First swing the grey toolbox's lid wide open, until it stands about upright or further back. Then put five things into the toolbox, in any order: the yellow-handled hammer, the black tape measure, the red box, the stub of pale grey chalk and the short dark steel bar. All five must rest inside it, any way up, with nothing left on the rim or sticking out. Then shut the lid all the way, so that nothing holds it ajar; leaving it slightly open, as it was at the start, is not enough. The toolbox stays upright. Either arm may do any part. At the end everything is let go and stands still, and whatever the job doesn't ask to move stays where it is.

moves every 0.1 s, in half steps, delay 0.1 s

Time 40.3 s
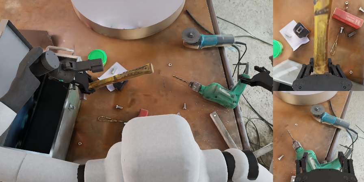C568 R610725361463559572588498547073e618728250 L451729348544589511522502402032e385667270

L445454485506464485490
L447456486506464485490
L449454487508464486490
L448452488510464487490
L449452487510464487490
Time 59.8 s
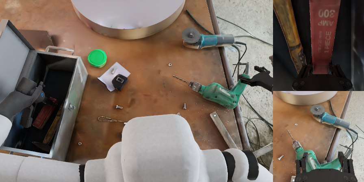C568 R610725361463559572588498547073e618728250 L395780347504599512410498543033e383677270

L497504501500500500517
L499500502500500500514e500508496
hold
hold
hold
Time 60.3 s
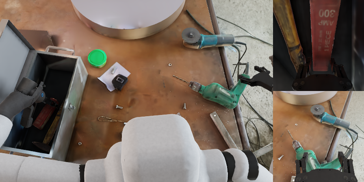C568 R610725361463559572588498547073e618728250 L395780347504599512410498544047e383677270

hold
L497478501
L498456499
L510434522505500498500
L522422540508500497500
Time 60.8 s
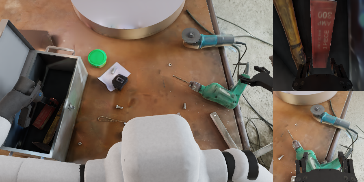C568 R610725361463559572588498547073e618728250 L395773348504599512410499543047e383676269

L532422562511500496515
L541426577513498495515
L539430580517498496519
L539432580517498496512
L540434578517496496507
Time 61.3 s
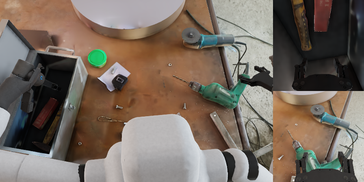C568 R610725361463559572588498547073e618728250 L404755365508597524409498541071e384672274

L542432579518496495500e516468538
L543436577518498495500e517466536
L535434581519498497500
L540434578520496494500
L542434579520496494500
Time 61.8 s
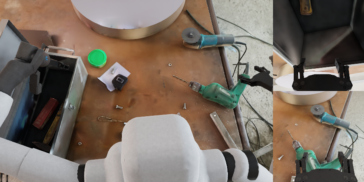C568 R610725361463559572588498547073e618728250 L415738385512591540407497537072e388666283

L543438577520496494500e522472536
L545438578520496494500e524470535
L534444567517496496500
L531452559515496496500
L519474532510498498500
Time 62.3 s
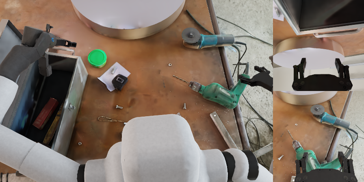C568 R610725361463559572588498547073e618728250 L424723404515582556405496532072e393662290

L508496508
L503504499
L503504499
L503502499
hold
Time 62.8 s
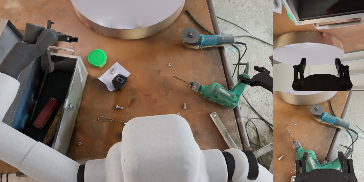C568 R610725361463559572588498547073e618728250 L425723405515581556405496532072e394662293

hold
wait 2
L529522498497506501500e508500512
L600578487489516504500e526500540
L678650457481526509500e552502575
L718702409471532511500e573510593
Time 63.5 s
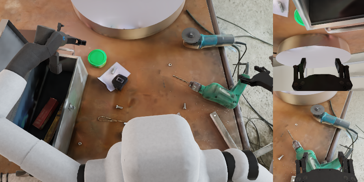C568 R610725361463559572588498547073e618728250 L443736402518584550408496540072e399662299

L702714365467530512500e582518592
L655684354469522511500e576522576
L588620388479514508500e552518546
L533550449489506504500e523510518
L505512489
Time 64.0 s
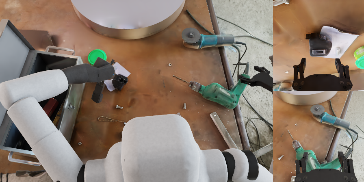C568 R610725361463559572588498547073e618728250 L476773376519594529416500555072e413666314

hold
hold
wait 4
L500508504500504500500
L500518504500506500500
L497524503499506502500
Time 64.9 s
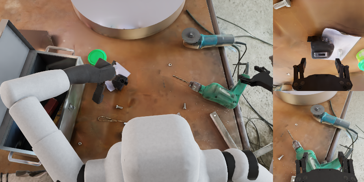C568 R610725361463559572588498547073e618728250 L476775377519594528418500557072e413668315

L497522503499506502500e495526502
L498520504e493528501
L499516502499502497500
L497514501
L497512503
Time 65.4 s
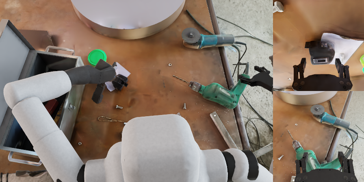C568 R610725361463559572588498547073e618728250 L476779377520594527420500560072e414671316

L497514501
L500512500
L500512500
L499510502e497516501
L500510500e496518498
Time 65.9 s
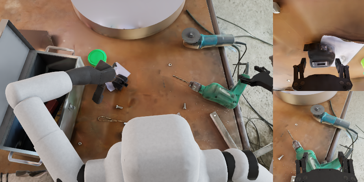C568 R610725361463559572588498547073e618728250 L476781378520594527420500560072e414673316

L500508500
L497508501
L497506503
L499504502
L500506500
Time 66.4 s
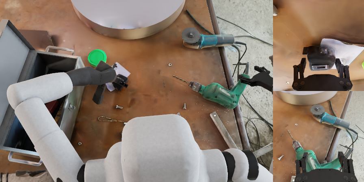C568 R610725361463559572588498547073e618728250 L476783378520594527419500559072e414675317

L500506500
L500508500
L500506500
hold
hold
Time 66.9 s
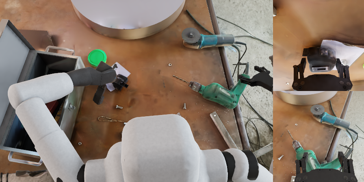C568 R610725361463559572588498547073e618728250 L477784378520594527420500559072e414676317

L497500501500500500460
L500500500500500500460
L500500500500500500460
L500500500500500500460
L500500500500500500460
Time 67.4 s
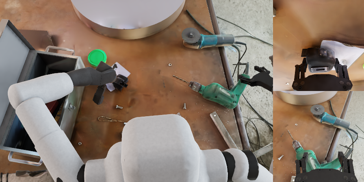C568 R610725361463559572588498547073e618728250 L476784378520594527420500559064e414676317

L500494500
L500490500
L500490500
L499494502
L499496502
L499496502
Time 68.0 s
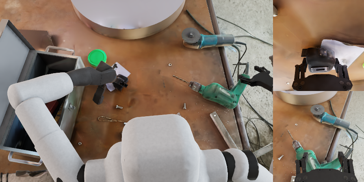C568 R610725361463559572588498547073e618728250 L476783378520594527420500559064e413674316

L499496502
L499496502
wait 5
L500476500
L500454500
L494434504501496498490
L486428503502494496490
L469418502504490495490
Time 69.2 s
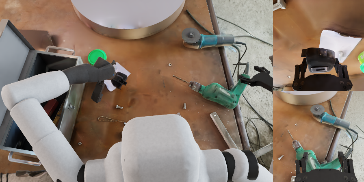C568 R610725361463559572588498547073e618728250 L475772377520594527418501557064e409670312

L457412499503488493490
L443412497504486491490
L436412496506484492490
L431416494506482492490
L429418493507482490490
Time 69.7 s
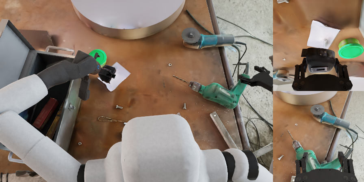C568 R610725361463559572588498547073e618728250 L461751376523592532411506546064e397664297

L423424493507482490490
L420426494507482490490
L420428494508482491490
L420428494508480491490
L418430493508480491490
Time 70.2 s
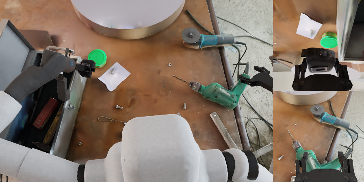C568 R610725361463559572588498547073e618728250 L440733373524588541406511531064e387665278

L415430494511480490490
L424440495510482491490
L432448497508482492490e490514452
L463470499504490495490e498502475
L486490503
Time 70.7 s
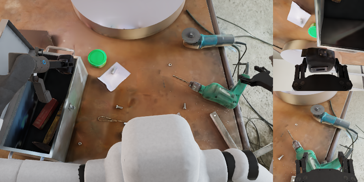C568 R610725361463559572588498547073e618728250 L424719371523583550403516519064e383669265

hold
hold
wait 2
L491516505500498500490e499502502
L473556517497492501490e499506506
L448612523495486502490e501510513
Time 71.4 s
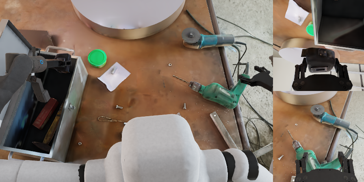C568 R610725361463559572588498547073e618728250 L421723373522583551403515517064e383670265

L431660518494486504490e501516518
L423690497492490508490e500520520
L422698473490496513490e500522520
L433682453490504513490e501524518
L453648447489508510490e501520513
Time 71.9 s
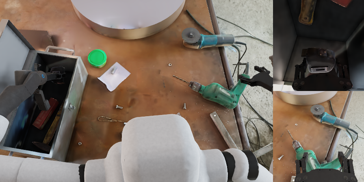C568 R610725361463559572588498547073e618728250 L403765374512586550401507512064e383674268

L471598457491506507490e500514509
L492542479e500506504
L499512493
hold
hold
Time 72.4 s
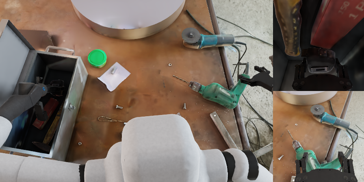C568 R610725361463559572588498547073e618728250 L399777368511588546401505514064e383677270

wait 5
L500510500
L500522500
L499524497
L500518496e499518497
L501508498500500500514e499516493
L498504499501498498509
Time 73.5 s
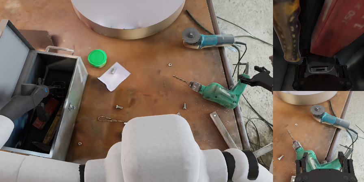C568 R610725361463559572588498547073e618728250 L400781368511588546401505515064e383678271

L496500500500500500508
L496500498
hold
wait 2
L498474499
L498448499
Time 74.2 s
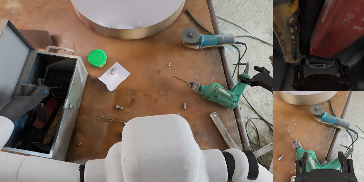C568 R610725361463559572588498547073e618728250 L399780368511588545401505515072e383678270

L514414513503494497484
L529396523504488495484
L545386532509482493466
L548388536509476493474
L551390533509474493484
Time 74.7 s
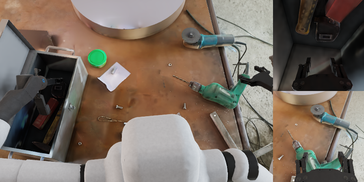C568 R610725361463559572588498547073e618728250 L405756372508587549400509499035e382676266

L552388536511474494500
L554388536511472494500
L554388536512470497500
L549402532512472497500
L545416528510476498500
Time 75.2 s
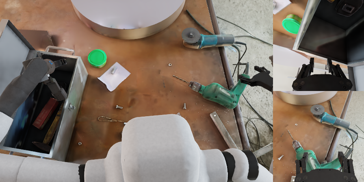C568 R610725361463559572588498547073e618728250 L417730380497582558405516472032e384672270

L526452516504488500500
L512482507
hold
hold
L519508497499502497500e502498505
L569536486491506490500e509492526
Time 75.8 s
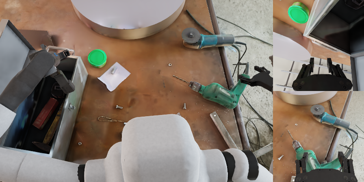C568 R610725361463559572588498547073e618728250 L421724382494581559407517467032e386668277

L633578466479510482500e519484552
L677614433468512478500e532478577
L693638392458510477500e545478592
L685650349447506481500e557484599
L658648316443502491500e567492601
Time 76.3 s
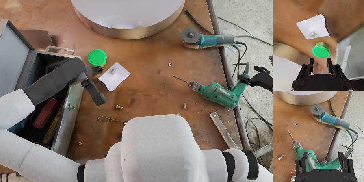C568 R610725361463559572588498547073e618728250 L467755357516595527411526463032e396664295

L622638294444498499500e573500597
L579616292447496507500e574508585
L543588311452494514500e568512569
L517560350465496515500e557512551
L505534408481500509500e536508529
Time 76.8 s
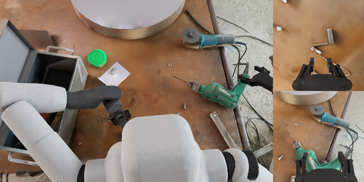C568 R610725361463559572588498547073e618728250 L483777316509599491412504452032e410664311

L500514461491500505500e515504511
L498504490
hold
hold
hold
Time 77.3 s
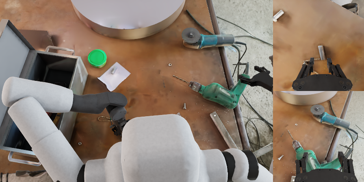C568 R610725361463559572588498547073e618728250 L483778311507599487412500452032e413666314

L500508496498494499500
L501514494498488499500
L498516495496486498500
L496514494496488498500e478534490
L496514494498488499500e476536490
L501512492496490498500
